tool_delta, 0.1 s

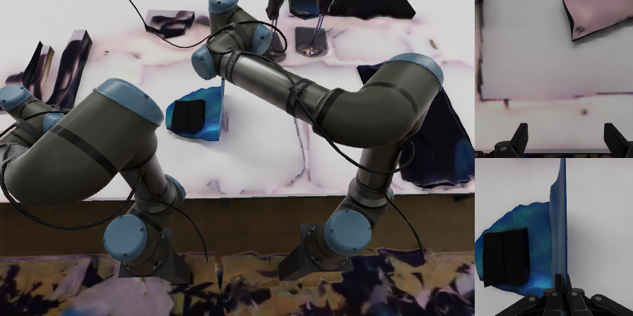R -37 711 743, -1 99 17, 100 1 -1, 4. L -585 853 480, 0 100 0, 100 0 1, 88. Camera 970, 1 87 49, 100 -2 0

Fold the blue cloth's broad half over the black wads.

R498436506485500497496 L500500500500500500499
